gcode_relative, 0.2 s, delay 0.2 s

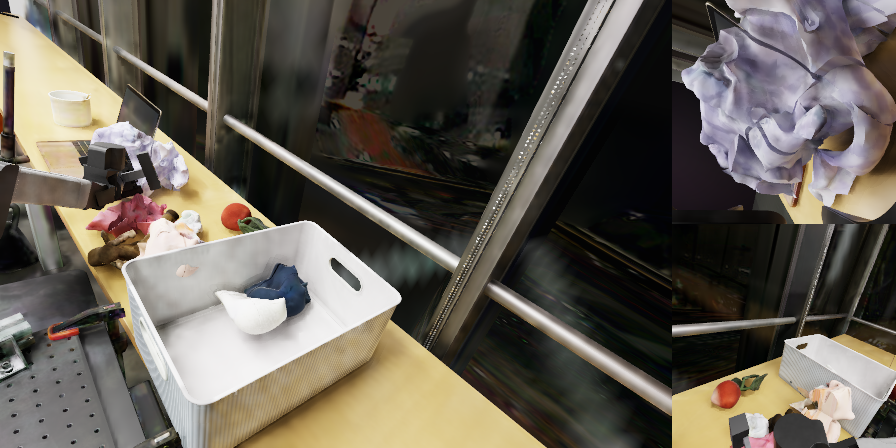R 392 601 86, 25 94 -22, 25 -28 -93, 69. Camera 281 -387 560, 62 62 -49, 77 -60 22

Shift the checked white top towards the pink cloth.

G91 G1 X-0.5 Y-0.2 Z-4.5 A-0.5 B0.6 C0.1 S12.2
